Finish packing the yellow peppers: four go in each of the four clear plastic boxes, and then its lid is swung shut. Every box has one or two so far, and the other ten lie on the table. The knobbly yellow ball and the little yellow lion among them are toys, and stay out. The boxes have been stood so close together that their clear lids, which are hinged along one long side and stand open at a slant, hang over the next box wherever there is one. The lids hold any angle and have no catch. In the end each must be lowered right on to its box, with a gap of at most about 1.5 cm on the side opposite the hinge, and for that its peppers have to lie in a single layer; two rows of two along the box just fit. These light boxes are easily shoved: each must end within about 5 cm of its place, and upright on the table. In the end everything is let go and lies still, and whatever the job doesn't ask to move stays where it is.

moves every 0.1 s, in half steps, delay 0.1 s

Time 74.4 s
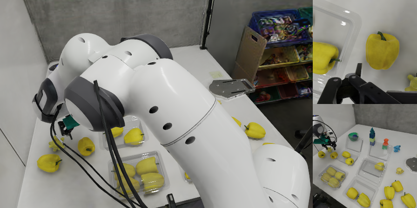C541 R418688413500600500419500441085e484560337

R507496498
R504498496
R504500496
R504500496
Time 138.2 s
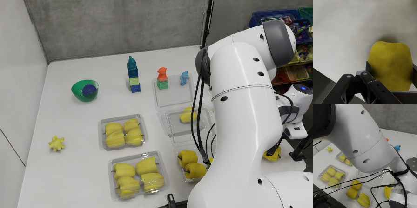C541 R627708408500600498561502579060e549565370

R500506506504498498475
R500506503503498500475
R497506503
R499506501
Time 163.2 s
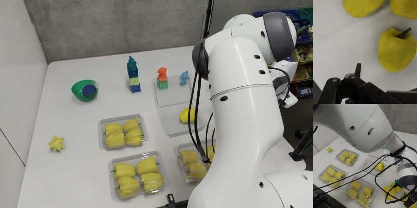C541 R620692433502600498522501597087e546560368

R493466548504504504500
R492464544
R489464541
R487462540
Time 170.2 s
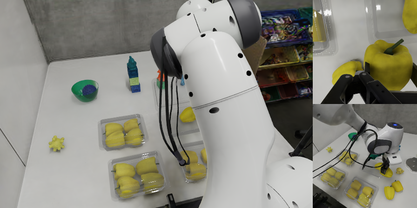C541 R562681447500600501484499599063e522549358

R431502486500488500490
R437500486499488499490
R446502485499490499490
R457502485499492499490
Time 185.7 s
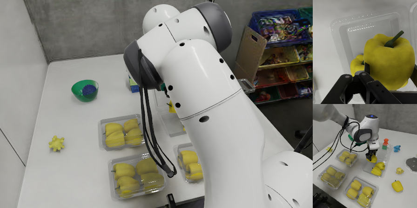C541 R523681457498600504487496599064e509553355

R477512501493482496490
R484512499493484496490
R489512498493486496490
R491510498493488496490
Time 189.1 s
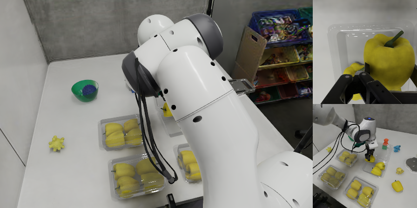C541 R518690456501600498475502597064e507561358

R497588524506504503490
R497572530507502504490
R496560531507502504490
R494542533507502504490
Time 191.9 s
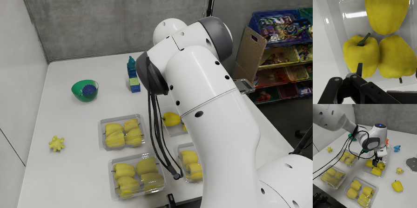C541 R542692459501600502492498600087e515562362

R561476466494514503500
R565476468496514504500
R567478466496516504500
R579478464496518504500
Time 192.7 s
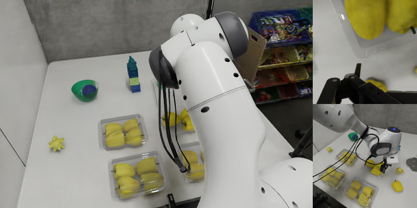C541 R565689456502600503507497600087e522560364

R555480469495514506500
R560482468495514506500
R560482471495514506500
R561482472496514504500
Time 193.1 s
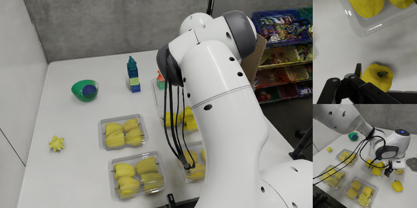C541 R576689454502600502515498599087e527560365

R557484474496514504500
R549488477496512504500
R537490480496510504500
R528492482496508504500
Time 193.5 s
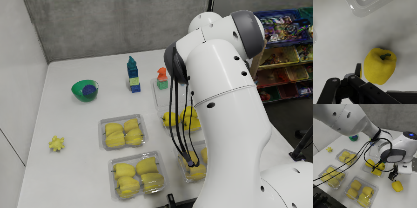C541 R586688452502600502521497598087e530559366

R522492485496506504500
R518492487496506504500
R516494488496506504500
R515494489496506504500
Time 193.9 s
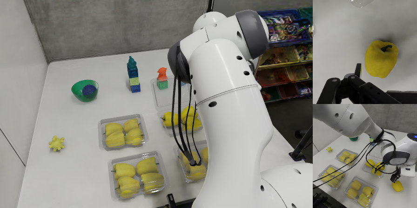C541 R590688451502600502524497597087e532559366

R517494491494504503500
R517496491494504503500
R511496491494504503500
R508498491
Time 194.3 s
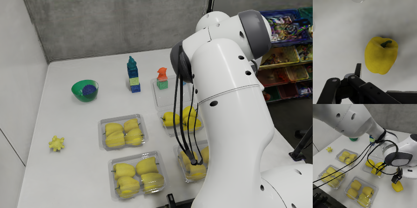C541 R592688450501600502525498597087e533559367

R504498493
R501498493
R501498493
R501498493
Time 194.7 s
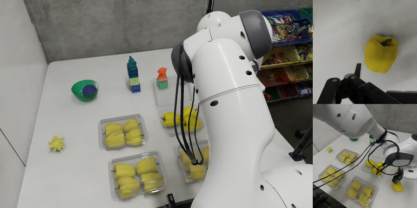C541 R592688450500600502526498597087e534560367

R503498494
R501498496
hold
hold
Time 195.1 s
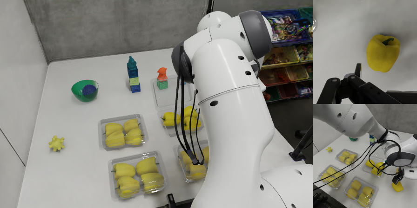C541 R592687449499600500526500597087e534560367

hold
hold
hold
hold
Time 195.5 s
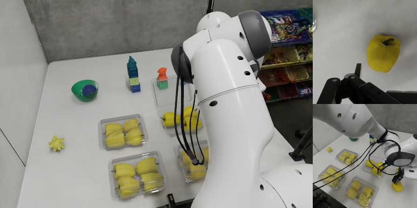C541 R592687450500600500526500597087e534560367

hold
hold
hold
R501518499500508500500
R501538501500516500500
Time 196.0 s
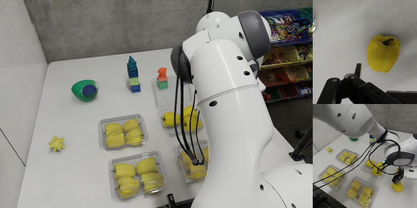C541 R592687449500600500527500596087e533561367

R501566501500518500500
R503588506501518499500
R503584511501514499500
R506580514504510498500
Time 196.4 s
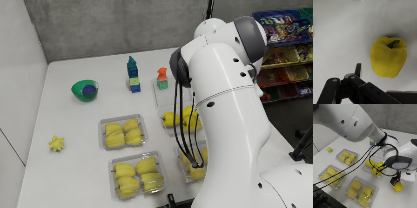C541 R592697448499600498536502593087e533566369

R508572518504506498500
R509558519506502500500
R508548521506502500500
R506530520507500498500
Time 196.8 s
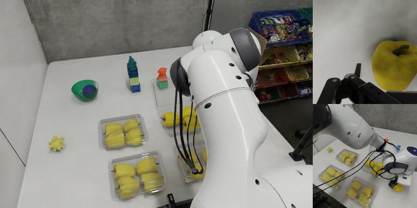C541 R592706447500600497538503592087e534572371

R504516520508500500500
R502508518507500501460
R501504517507500501460
R502502515506500500460
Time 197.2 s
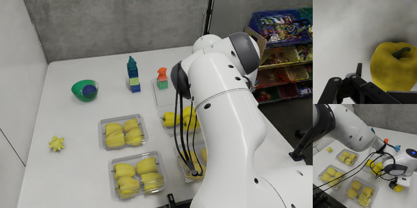C541 R592708448501600498538502592075e534575372

R503502514506500500460
R502502510504500501468
R500504506504500501472
R500504503501500501472
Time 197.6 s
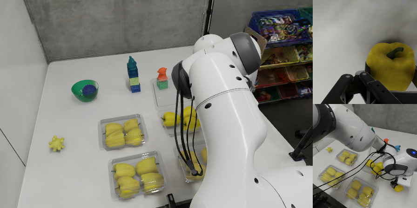C541 R593708450501600499538500592062e535575372

R499504501501500501472
R499504499
R499504499
R499504499
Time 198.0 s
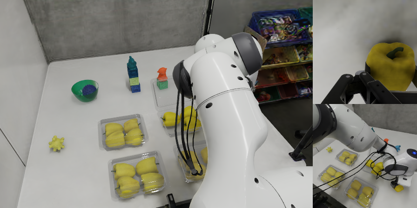C541 R593708450500600500539500592062e535574372

R499504499
R494480497500496500490
R491458498500494500490
R457432493500482500490
R424410485500472500490
R401408474497468500490
R394418465496468499490
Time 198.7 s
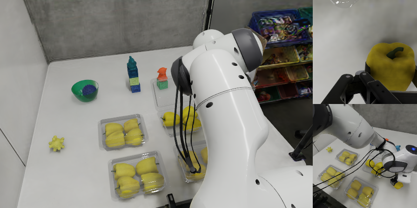C541 R583699453499600502529498596062e531568369

R399430456496468499490
R437450456497476497490
R443456456497478497490
R443458456496476496490
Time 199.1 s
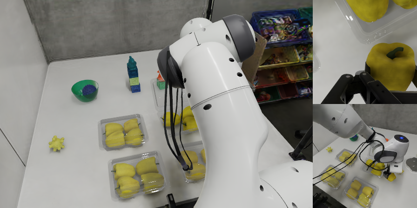C541 R571694451499600502519498598062e525561365

R430456458494474497490
R445460463497478497490
R438460464497478497490
R436462463497476497490
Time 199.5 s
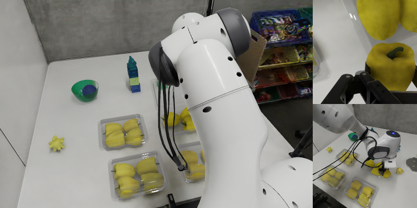C541 R560691449499600502509498600062e520557362

R426460462497474497490
R445466465497478497490
R441466464497478497490
R436468463497476497490
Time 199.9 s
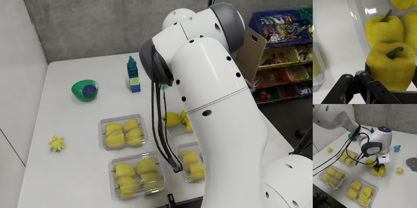C541 R549688448500600501498499600062e516553358

R426466462497474497490
R445470465497480500490
R439474466497478500490
R442476466499478499490
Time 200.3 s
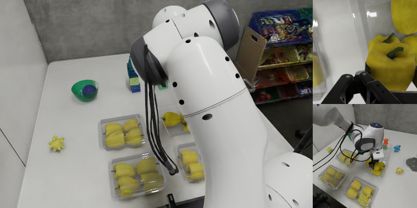C541 R538686446499600501489499599062e512550355

R441478467497476497490
R443480467497478497490
R452484469499480499490
R465490470499484499490
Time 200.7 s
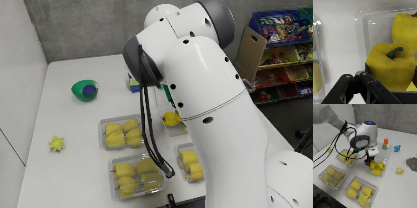C541 R528685444500600501479499598062e509549352

R476492473499486499490
R483494474496488499490
R488492475496488499490
R489492476497490497490
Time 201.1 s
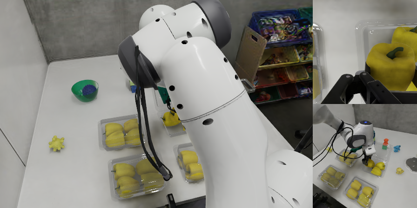C541 R523686443499600501475499597062e507549351

R488492478499490499490
R486492479499490499490
R489492479499490499490
R498490479497492497490
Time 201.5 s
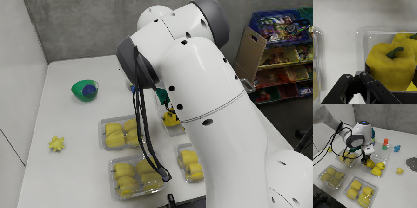C541 R520686443499600501472499596062e507549351

R503490481497494497490
R508488483497494497490
R509488481
R509488481
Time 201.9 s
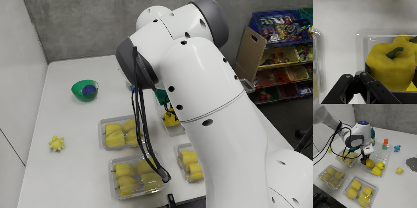C541 R520687443499600501470499596062e506549350

R508488483
R505490486
R504492490
R503496494
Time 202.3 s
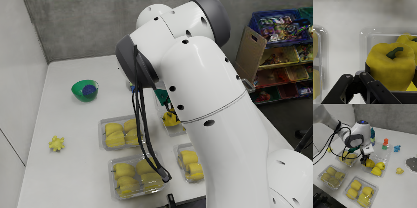C541 R521685441500600500469500595062e507547349

hold
hold
hold
hold
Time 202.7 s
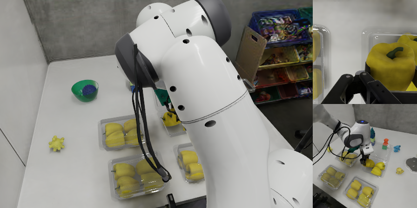C541 R521685440500600500469500595062e506547349

R500520500
R500538500
R500562500
R500584503
R499586510
R499580518
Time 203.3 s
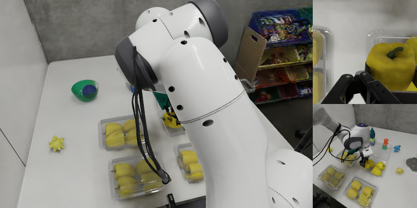C541 R521693437501600498468502595062e506551351

R500566524
R497556527506502503490
R497540527506502503490
R495530523506502503490
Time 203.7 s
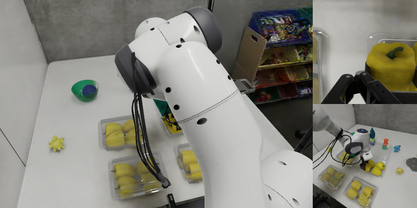C541 R522698437502600498468502595062e505554353

R497524521504502504514
R495520520504502504512
R495520520504502504512
R495518520504502504506
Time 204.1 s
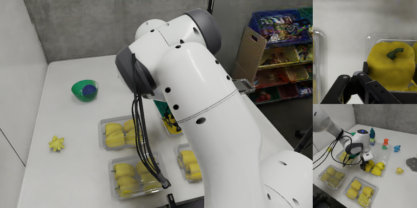C541 R522699438501600498468502595075e505556354

R498518517
R499514513
R499508507
R497502503
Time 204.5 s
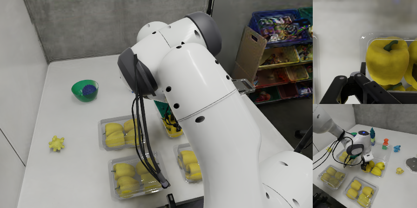C541 R521702440500600500469500595074e506557355

hold
R499496499
R500496497
R500470497
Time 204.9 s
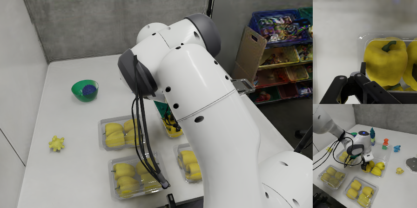C541 R521702441500600500468500595074e506557355

R500444497
R494410524503502500500
R489382547504502498500
R480370569503502500509
R477372584501504499509
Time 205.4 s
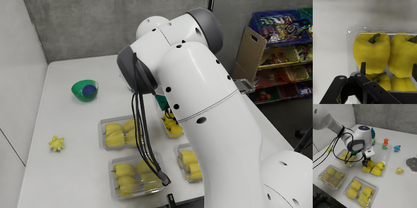C541 R520689449500600506468495594076e506554354

R477382596501504499511
R479396603500506497500
R480410607500506497500
R482422611500506494500
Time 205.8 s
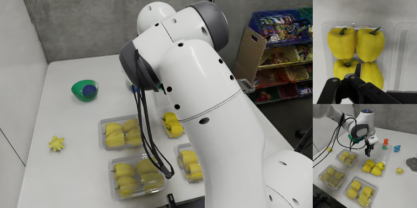C541 R515671465497599510468490594087e508553354

R491448598498504493500
R495468582498504493500
R497484565497504492500
R498490555497504492500
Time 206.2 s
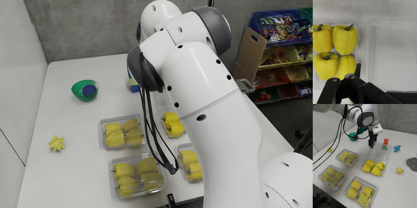C541 R512663479496599513469487594087e511557358

R496492551497504492500
R496490548497506492500
R496494548497506492500
R495498550497506492500
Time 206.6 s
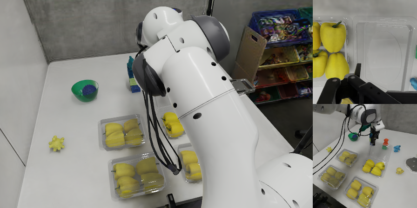C541 R511661486497599514469486594087e513564362

R496508548497504492500
R497516541497504492500
R497520533497504494500
R498524523497504494500
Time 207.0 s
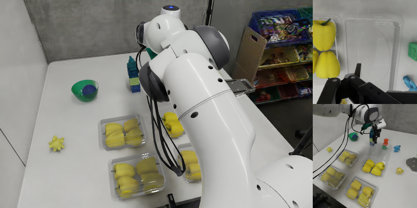C541 R510662493498599515469485594087e515571366

R499522513497504494500
R497520506497504494500
R496518502497504494500
R496516502496504496500
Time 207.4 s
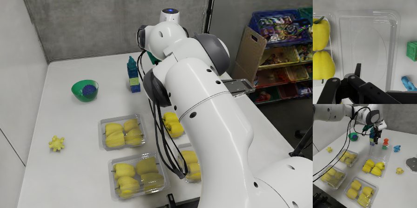C541 R510665495498599515469485594087e517576368

R497516500496504496500
R499512499496504496500
R500508497496504496500
R498502496496506496500
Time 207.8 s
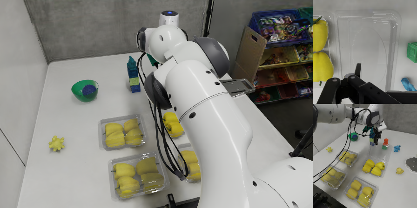C541 R510667496499599516469485594087e517578368

R498500493496506496500
R498498493496504496500
R500500492496504496500
R501500493496504496500
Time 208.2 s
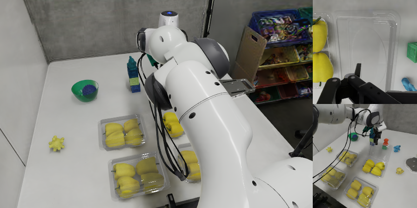C541 R510667496499599515470485594087e517579369

R501500496
hold
hold
hold
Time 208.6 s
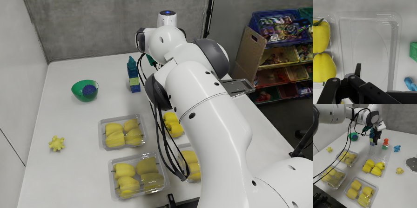C541 R510667495501599514471487595087e518579369

hold
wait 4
R503520500501498499500
R504540501501496499500
R504564504504496498500
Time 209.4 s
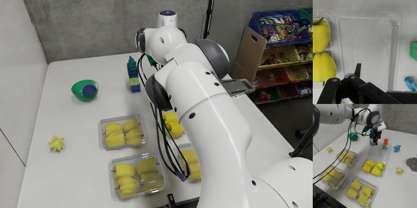C541 R510669495501599513471488595087e518581369

R505578510507494498500
R502576515510494501500
R499568518510494501500
R498552520511496502500
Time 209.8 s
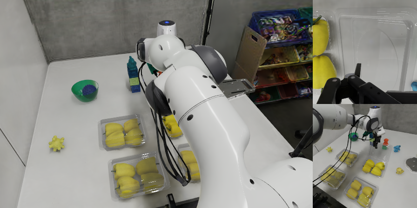C541 R511680495503599514470488595087e517585369

R495542520512496505500
R494536521513496507500
R492534520513496507500
R495524517510496507500
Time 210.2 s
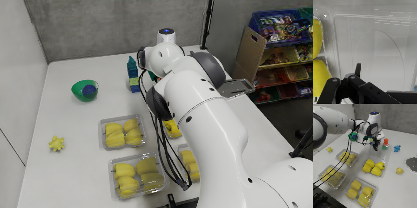C541 R511686496503598517470484594087e518589370

R495514514509496505500
R497502506502496504500
R500496497497496503500
R501494490494496503500
